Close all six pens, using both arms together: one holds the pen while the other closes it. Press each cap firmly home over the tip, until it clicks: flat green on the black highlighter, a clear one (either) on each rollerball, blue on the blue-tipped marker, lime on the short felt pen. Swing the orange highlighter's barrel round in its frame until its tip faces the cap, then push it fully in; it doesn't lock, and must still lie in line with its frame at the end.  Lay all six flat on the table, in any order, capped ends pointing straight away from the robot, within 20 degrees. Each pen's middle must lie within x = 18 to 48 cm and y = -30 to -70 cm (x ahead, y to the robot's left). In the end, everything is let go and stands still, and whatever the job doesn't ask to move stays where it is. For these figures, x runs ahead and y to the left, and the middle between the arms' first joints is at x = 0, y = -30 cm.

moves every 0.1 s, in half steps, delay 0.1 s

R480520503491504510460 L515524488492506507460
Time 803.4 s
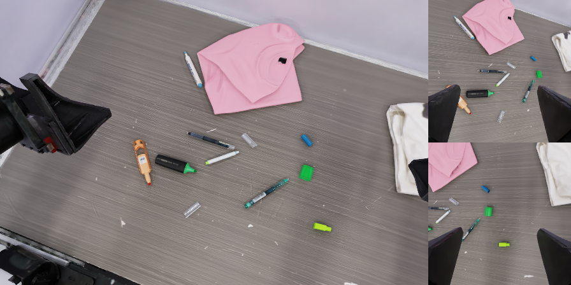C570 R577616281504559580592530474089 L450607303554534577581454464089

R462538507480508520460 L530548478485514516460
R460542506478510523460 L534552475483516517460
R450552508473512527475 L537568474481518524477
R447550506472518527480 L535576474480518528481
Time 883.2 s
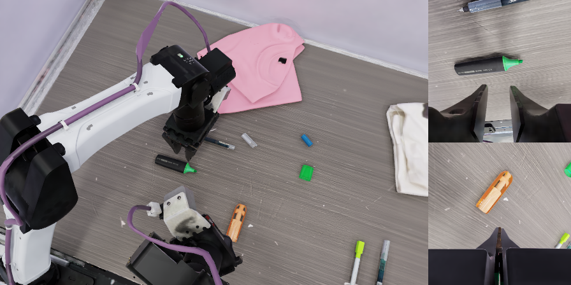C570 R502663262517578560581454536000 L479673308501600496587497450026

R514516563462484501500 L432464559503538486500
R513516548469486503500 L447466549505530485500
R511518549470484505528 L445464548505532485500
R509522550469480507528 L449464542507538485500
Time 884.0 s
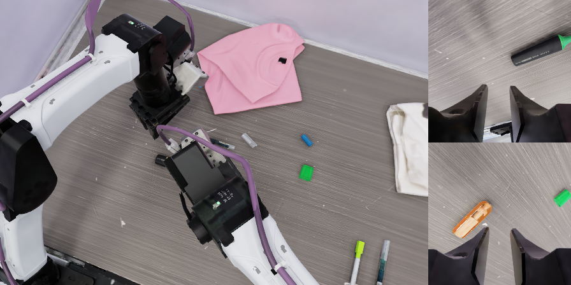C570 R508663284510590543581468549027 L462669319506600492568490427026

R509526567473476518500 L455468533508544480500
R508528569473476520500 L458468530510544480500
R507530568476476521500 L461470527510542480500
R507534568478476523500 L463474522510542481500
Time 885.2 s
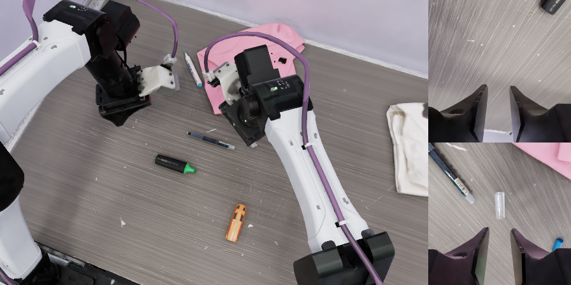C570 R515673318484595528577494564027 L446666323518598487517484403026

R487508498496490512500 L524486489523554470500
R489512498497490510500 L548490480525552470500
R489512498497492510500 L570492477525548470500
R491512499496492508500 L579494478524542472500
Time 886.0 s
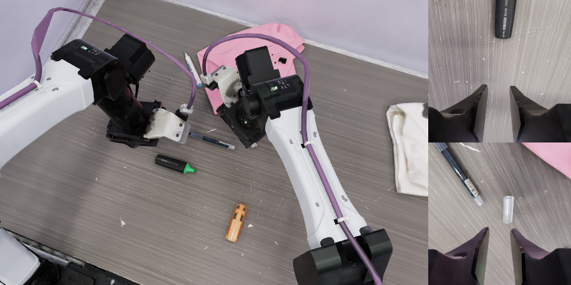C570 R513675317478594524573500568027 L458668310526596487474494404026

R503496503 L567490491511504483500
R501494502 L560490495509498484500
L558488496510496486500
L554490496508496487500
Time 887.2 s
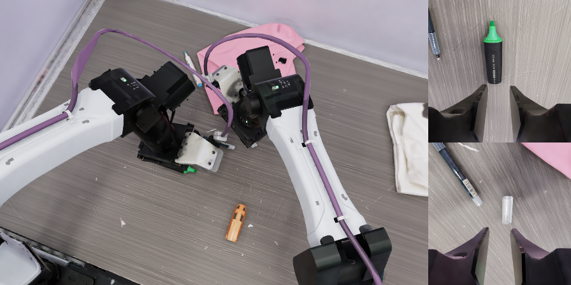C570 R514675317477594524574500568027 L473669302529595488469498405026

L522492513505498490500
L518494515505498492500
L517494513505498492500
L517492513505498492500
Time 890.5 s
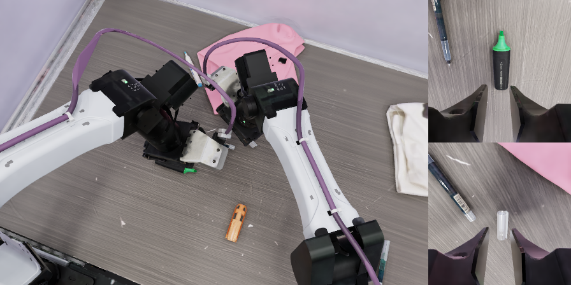C570 R513680321477594526574499568027 L476668303533594491470502405026

R505542496
R505538496
R505532496
R504534494
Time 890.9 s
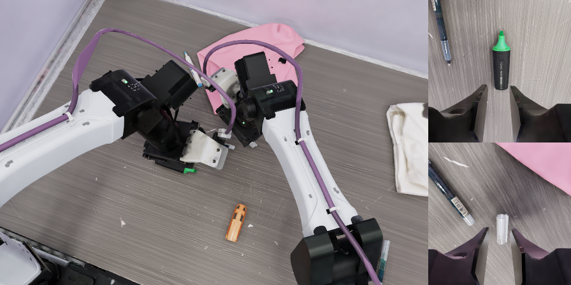C570 R513682321477594527574499568027 L476668303533594491470502405026

R506534494
R505532492
R504528494
R505518496
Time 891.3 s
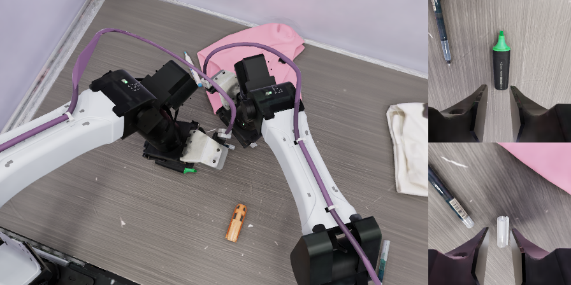C570 R513684320478594525574499568027 L476668303533594491470502405026

R504508499
R503500501
hold
hold
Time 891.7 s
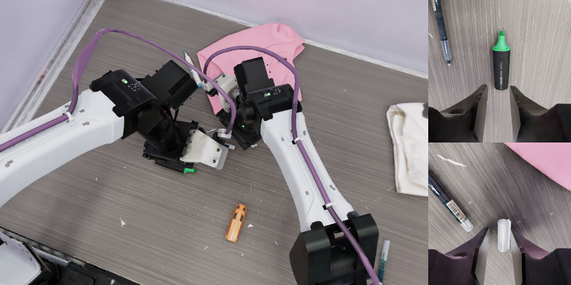C570 R513686320478595524574500568027 L476668303533594491470502405026

R503498501503500501473
R503498501503500501473
R503476497501500502483
R504450492500498500490
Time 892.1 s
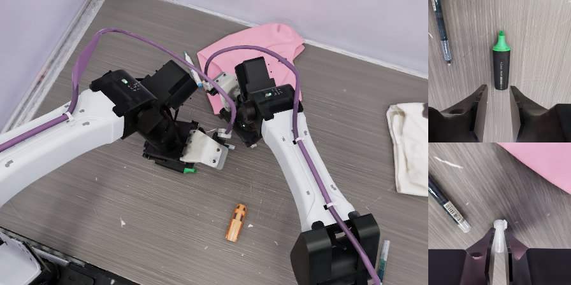C570 R513686321478594525574499567011 L476668303533594491470502405026

R519434487493508511490
R534418481486518520490
R543424483481528530490
R546436479477534536490
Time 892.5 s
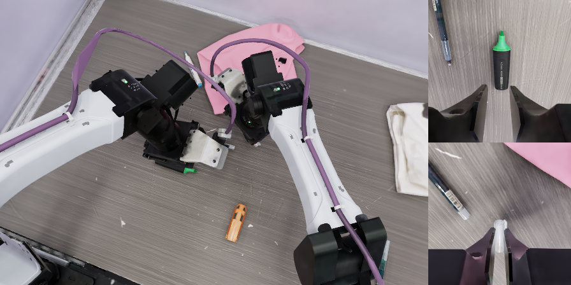C570 R517681320476594524577504564011 L476668303534594491470502405026

R535456473473534537490 L518494521
R521468469470532541490 L539486543
R499472475478522533490 L539490543
R496472478478522533490 L545518543496500506500
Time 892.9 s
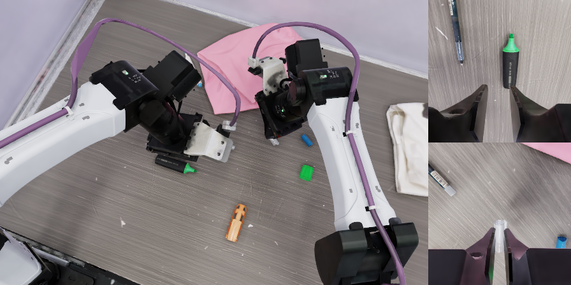C570 R526676319466592520585521548011 L480663308536593494470505405026

R499468479478522533490 L540542534491500510500
R498466482482520532490 L539542533493500509500
R507466483482522532490 L539556531494500506500
R508466480480522533490 L531562521494500506500
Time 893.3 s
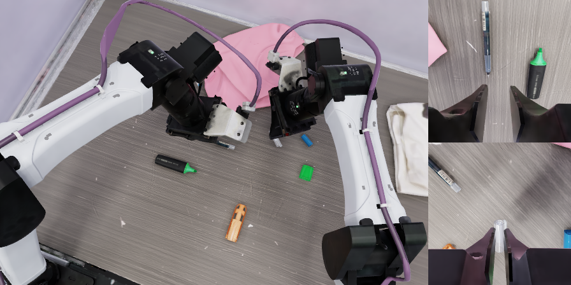C570 R529674319458589518587534537011 L487665315536593494470505405026

R504466482482520532490 L533564520496500506500
R495468485485514524490 L526554514496500506500
R497466486485518529490 L519540506
R500462487482520532490 L511524502
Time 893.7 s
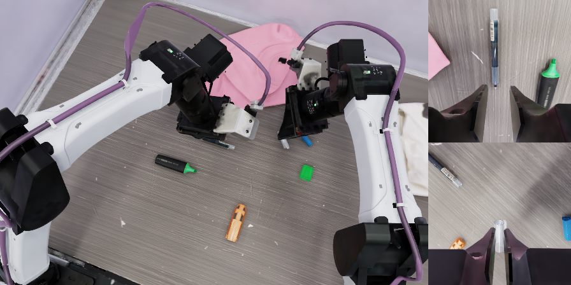C570 R533673318451585516586545525011 L490672318533594491470502405026

R499464485484520531490 L510518503
R504464488483520530490 L509518501
R501466485483518530490 L509518501
R494458489487516528490 L507518502
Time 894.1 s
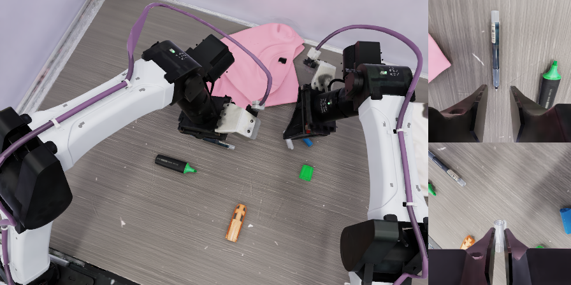C570 R536672317444581516583555512011 L491672318534594491470502405026

R495460491487514528490 L504516501
R491466493491510522490 L501510502
R494468494487514528490
R494470489481520535490
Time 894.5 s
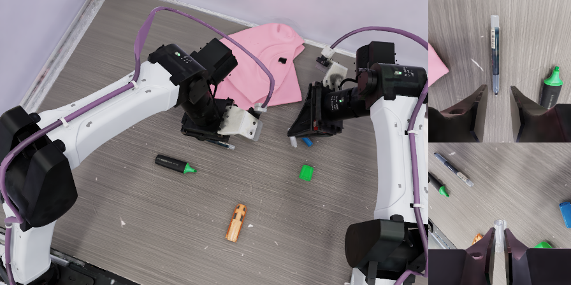C570 R538669318439577518579562504011 L492674318533594490470501405026

R492470490482518534490
R490476491486514526490
R486466497498506518490
R478458499503502514490
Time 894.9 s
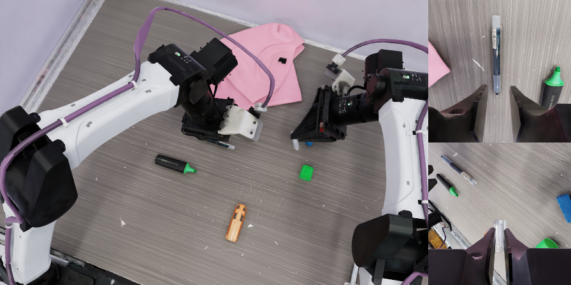C570 R539672316433573516572569490011 L492674318533594491470501405026

R479450501506500511490
R481448500508500510490
R485450499507498508490
R491456499508498504490
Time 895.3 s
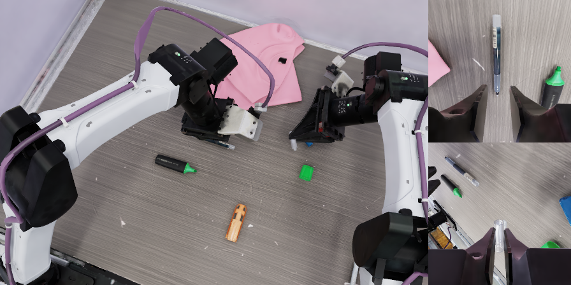C570 R538671317431570516570571489011 L492674318533594491470502405026

R493466498505500502490
R497482497
R499494496
R499510498
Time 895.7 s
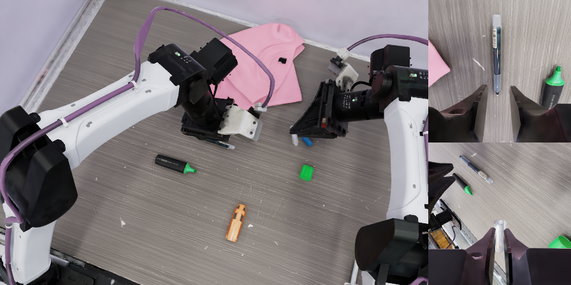C570 R538664317429568519568573492011 L492674318533594491470502405026

R501520497
R501520497
R501520497
R501520497
R501518497
R500514500
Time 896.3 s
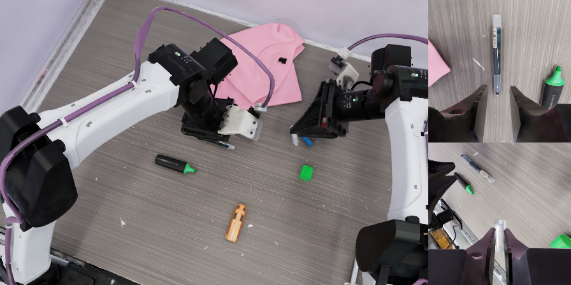C570 R538664317429568519568573492011 L492674318533594491470502405026

R500512500
R500512500
R501510502
R501506504
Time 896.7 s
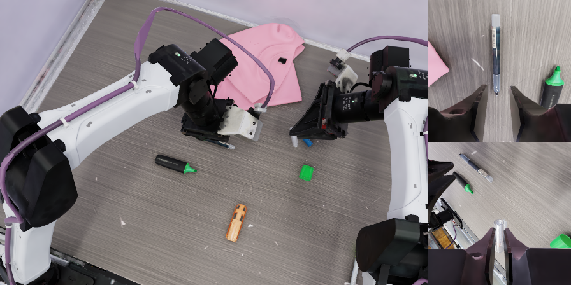C570 R537665316429568518568573491011 L492674318533594491470501405026

R502504506
R502502506
R502500506
R501498504
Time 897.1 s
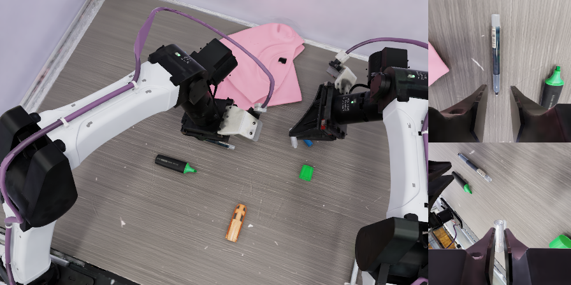C570 R537666316429568517568573490011 L492674318533594491470501405026

R501496504
hold
hold
hold
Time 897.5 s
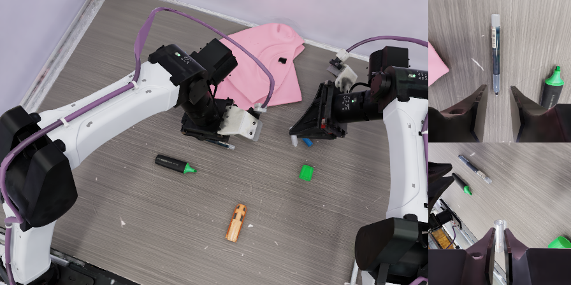C570 R538666317429568519568573491011 L492674318533594491470501405026

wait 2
L504516505
L509530507499498498500
L509532507
L512540509
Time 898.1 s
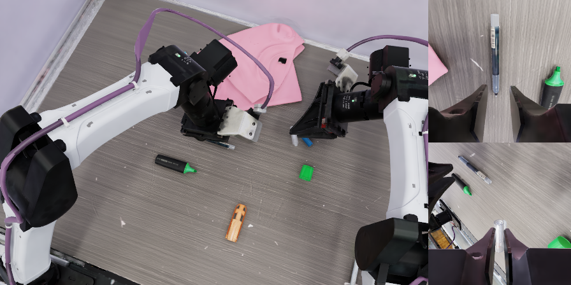C570 R538665317430569519568572491011 L492675318532594491470501405026

L512542509
L512546509
L511542507
L511542507
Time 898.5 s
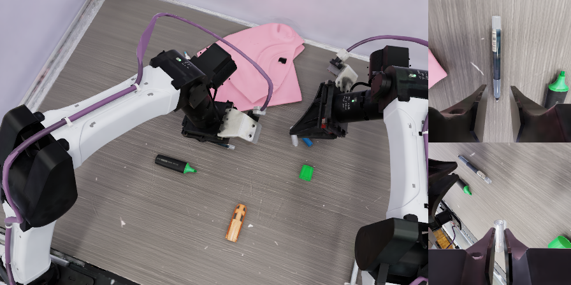C570 R538665317430569519568572491011 L492678319533594492470502405026

L510546505
L510548503
L509548501
L509548501
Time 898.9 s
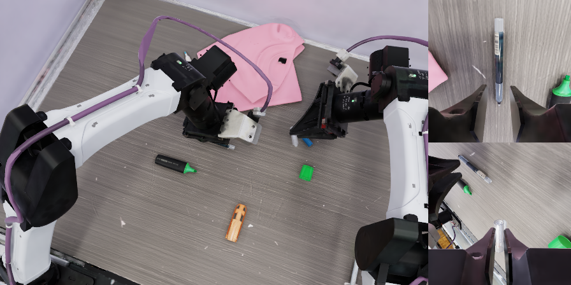C570 R538665317430569518568572491011 L492679319534594492470503405026

L509542501
L509540501
L506538500
L506536500
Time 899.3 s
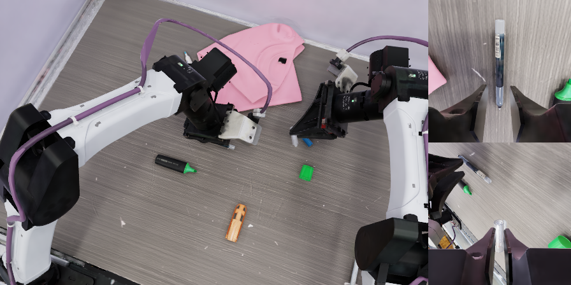C570 R538666317430569518568572491011 L493681319534594493470504405026

L506536498
L506534500
L506534500
L506530498
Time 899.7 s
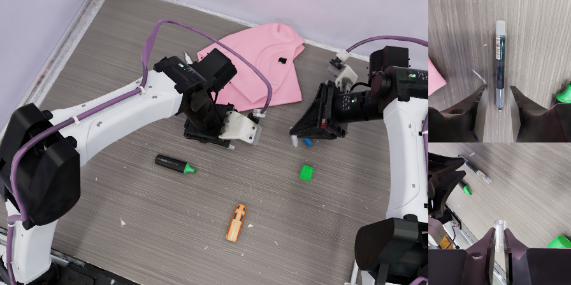C570 R538666317430569518568572491011 L493682319534594492470503405026

L506516498
L506502500
L506498500
L504498499
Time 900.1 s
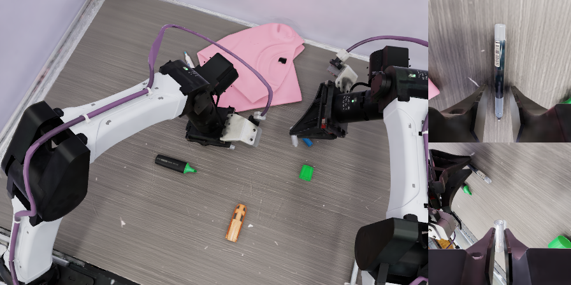C570 R538666317430569518568572491011 L493686319533594491471501404026

hold
hold
hold
L500498500500500500474
L500498500500500500474
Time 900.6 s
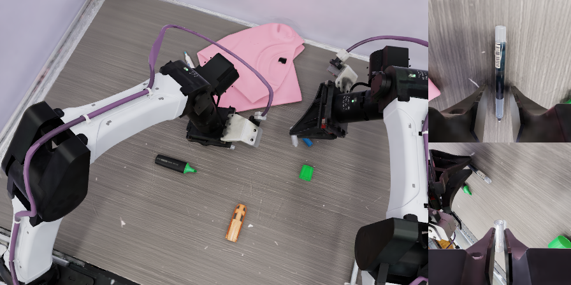C570 R538666317430569518568572491011 L493686319533594491471502404021

L498476501500500500484
L496452499500500500492
L498430482505506496492
L502410465511512490492
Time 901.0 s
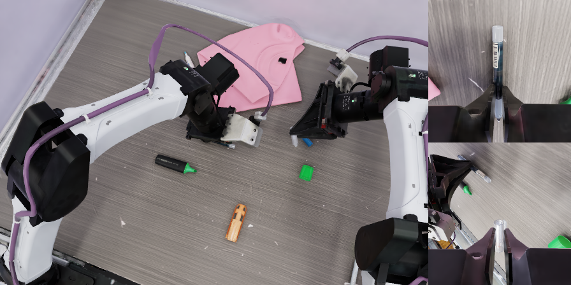C570 R538666317430569518568572491011 L493685319533594491471501404008

L505402454516514486492
L507402436521520482492
L511412430526526478492
L512438445525524480492
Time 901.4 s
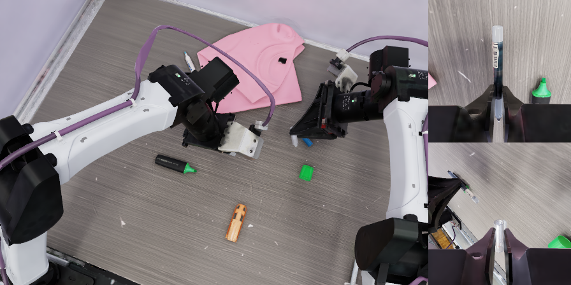C570 R538666317430569518568572491011 L493675310536593492465506406008

R469500492500492500490 L516450450526524478492
R441500485500486500490 L521454458529522475492
R422500479500482500490 L517458458529522475492
R411498471500478500490 L520450455530524472492
